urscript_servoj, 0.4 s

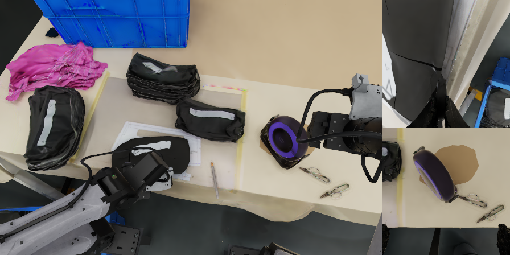R joints -14 78 99 -85 -5 -12, 275 -280 298, 44 -1 -90, -2 -100 0, 94. L joints -39 60 26 -41 -23 39, 186 164 37, 43 14 -89, -86 -23 -46, 8. Camera 23 -20 752, 43 7 -90, 16 -99 0
servoj([-0.2490, 1.3618, 1.7274, -1.4876, -0.0898, -0.2126]) # right
rq_move(0) # right
servoj([-0.6724, 1.0392, 0.4606, -0.7135, -0.3958, 0.6790]) # left
rq_move(232) # left

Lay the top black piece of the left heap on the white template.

servoj([-0.6875, 1.0334, 0.4363, -0.6707, -0.4328, 0.6537]) # left
rq_move(255) # left
